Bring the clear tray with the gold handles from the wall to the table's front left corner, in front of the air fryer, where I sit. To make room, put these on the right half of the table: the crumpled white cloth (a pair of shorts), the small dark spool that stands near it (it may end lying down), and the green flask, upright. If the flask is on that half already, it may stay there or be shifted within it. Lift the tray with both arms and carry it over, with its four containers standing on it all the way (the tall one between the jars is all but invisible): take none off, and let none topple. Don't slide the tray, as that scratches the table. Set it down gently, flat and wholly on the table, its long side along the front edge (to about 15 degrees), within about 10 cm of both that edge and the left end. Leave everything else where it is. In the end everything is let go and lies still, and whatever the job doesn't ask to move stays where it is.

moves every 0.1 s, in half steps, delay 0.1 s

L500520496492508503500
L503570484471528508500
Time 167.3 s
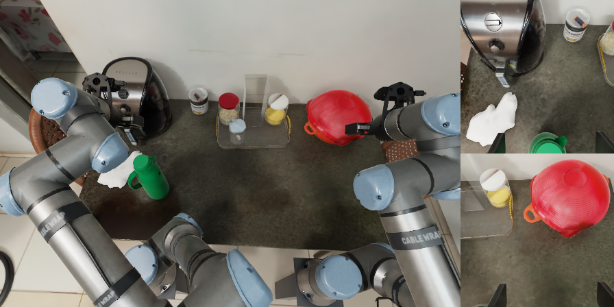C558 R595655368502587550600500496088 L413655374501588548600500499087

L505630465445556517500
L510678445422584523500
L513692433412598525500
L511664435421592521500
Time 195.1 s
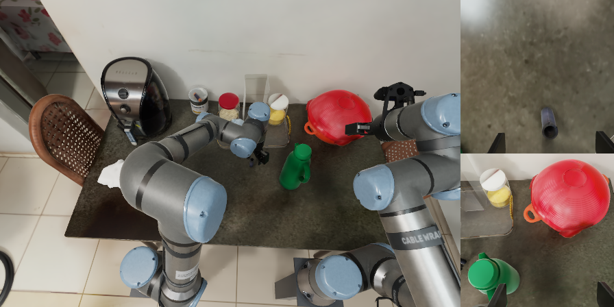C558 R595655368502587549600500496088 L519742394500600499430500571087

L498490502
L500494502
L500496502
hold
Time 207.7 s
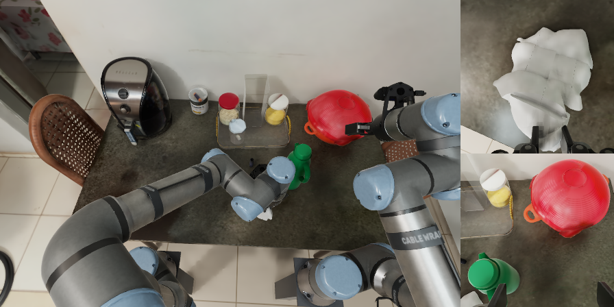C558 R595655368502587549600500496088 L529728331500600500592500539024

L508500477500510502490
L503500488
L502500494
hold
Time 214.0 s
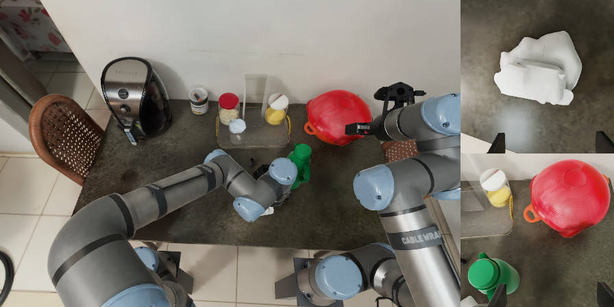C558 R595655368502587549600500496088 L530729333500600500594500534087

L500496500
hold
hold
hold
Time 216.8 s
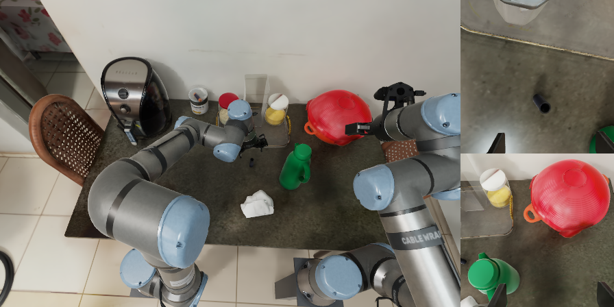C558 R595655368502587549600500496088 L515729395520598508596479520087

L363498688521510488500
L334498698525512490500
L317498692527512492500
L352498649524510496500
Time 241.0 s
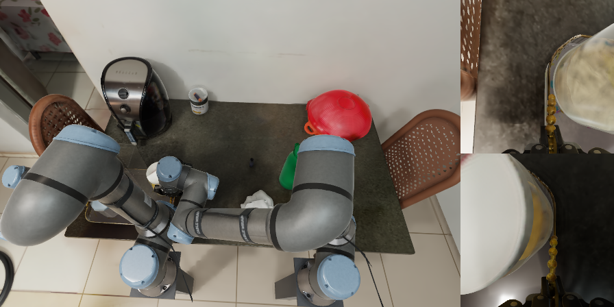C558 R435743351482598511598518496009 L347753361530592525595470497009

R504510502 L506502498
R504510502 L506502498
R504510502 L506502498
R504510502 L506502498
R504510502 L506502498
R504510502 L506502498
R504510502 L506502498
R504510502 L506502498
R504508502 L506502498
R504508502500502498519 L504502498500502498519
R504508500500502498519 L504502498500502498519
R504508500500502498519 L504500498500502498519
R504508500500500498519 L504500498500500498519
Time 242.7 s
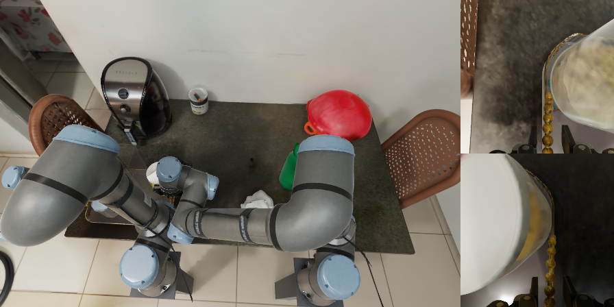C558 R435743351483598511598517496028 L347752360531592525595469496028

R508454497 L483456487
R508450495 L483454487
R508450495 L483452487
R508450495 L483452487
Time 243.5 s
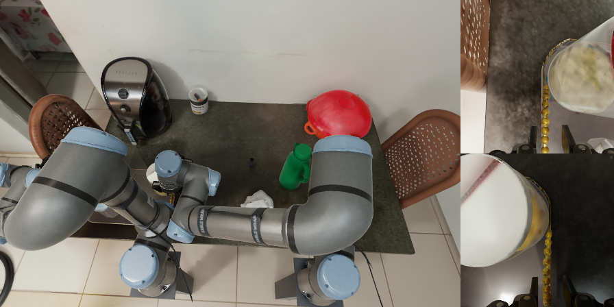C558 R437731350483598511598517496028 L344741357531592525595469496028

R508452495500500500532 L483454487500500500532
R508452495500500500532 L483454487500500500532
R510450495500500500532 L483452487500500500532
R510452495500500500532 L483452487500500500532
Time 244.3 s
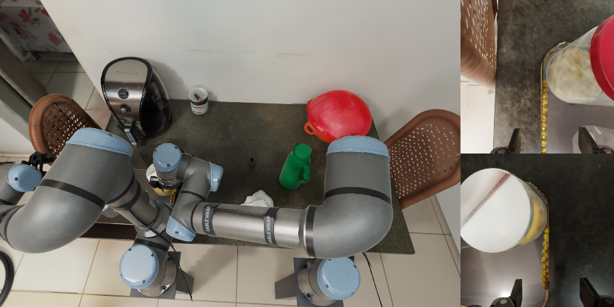C558 R439722349483598511598517496060 L341732355531592525595469496060

R500496500 L498494498
L498496498
hold
hold
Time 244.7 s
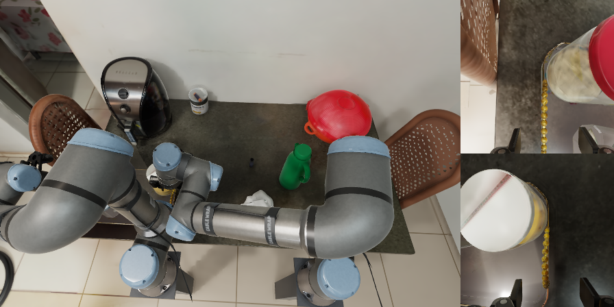C558 R439721349483598511598517496060 L340731355531592525595469496060

hold
hold
hold
hold
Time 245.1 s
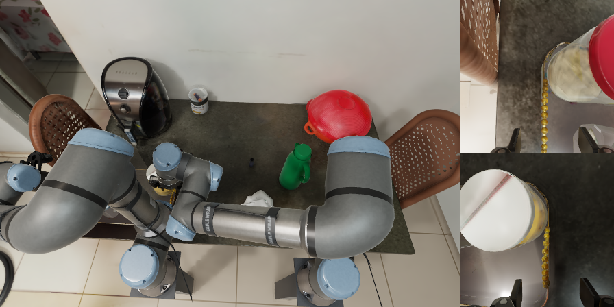C558 R439721349483598511598517496060 L340731355531592525595469496060

hold
hold
hold
hold
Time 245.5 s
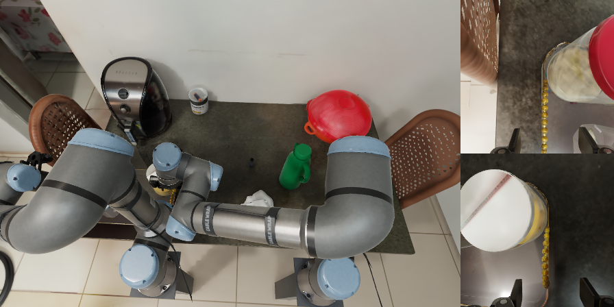C558 R439721349483598511598517496060 L340731355531592525595469496060

hold
hold
hold
hold
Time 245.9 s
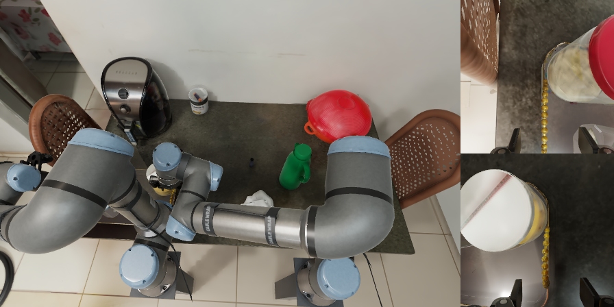C558 R439721349483598511598517496060 L340731355531592525595469496060

done
